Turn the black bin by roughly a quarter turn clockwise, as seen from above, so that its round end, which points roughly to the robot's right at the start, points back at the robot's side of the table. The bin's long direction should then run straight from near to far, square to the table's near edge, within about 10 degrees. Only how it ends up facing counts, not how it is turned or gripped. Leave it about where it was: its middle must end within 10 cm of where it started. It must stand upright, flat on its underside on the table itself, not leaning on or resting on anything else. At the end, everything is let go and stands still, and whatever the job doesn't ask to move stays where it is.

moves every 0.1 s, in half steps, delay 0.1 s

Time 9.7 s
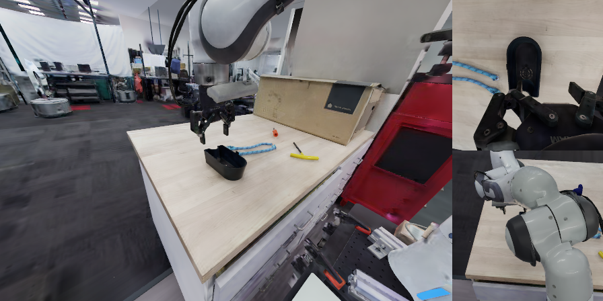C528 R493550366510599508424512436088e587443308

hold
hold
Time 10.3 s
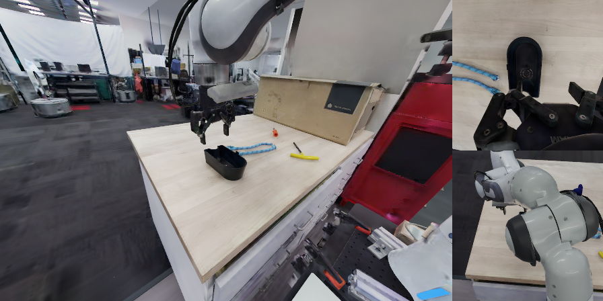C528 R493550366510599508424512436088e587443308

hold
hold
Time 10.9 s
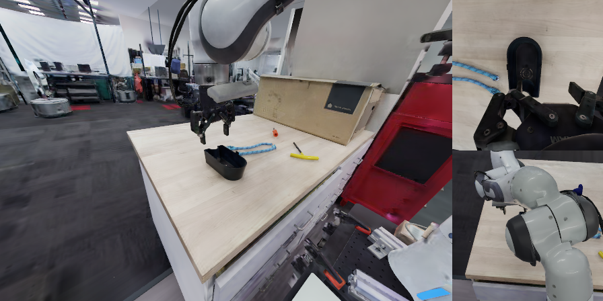C528 R493550366510599507424512436088e587443308

done
